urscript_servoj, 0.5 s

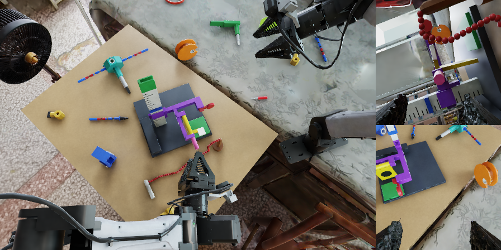R joints 0 68 64 -63 -48 -60, 243 -270 240, 26 75 -61, 94 -33 0, 60. L joints -106 125 73 -16 -83 42, 51 -37 95, 94 -32 -13, 0 37 -93, 51. Camera -83 15 709, 36 -10 -93, -32 -95 -2
servoj([0.0038, 1.1835, 1.1162, -1.0984, -0.8406, -1.0540]) # right
rq_move(92) # right
servoj([-1.8503, 2.1827, 1.2771, -0.2876, -1.4452, 0.7398]) # left
rq_move(116) # left

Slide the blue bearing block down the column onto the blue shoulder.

rq_move(91) # right
servoj([-1.8442, 2.1299, 1.4152, -0.8427, -1.3552, 0.4376]) # left
